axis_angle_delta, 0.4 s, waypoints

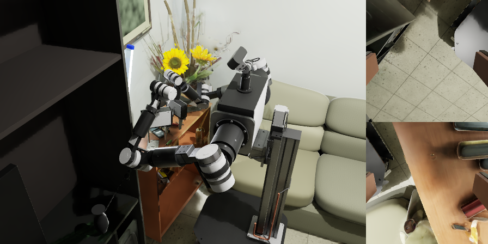R 418 -153 82, 4 4 -100, 89 -46 1, 74. L 367 198 236, 2 0 -100, -78 -62 -2, 74. Camera -254 1393 1252, 31 -77 -56, -93 -37 0

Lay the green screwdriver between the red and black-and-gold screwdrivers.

right position: 0.4 9.3 -1.8; rotation: -0.15 0.12 0.98 17.1
left position: 4.4 -5.8 -7.8; rotation: 0.03 -0.75 -0.66 8.9
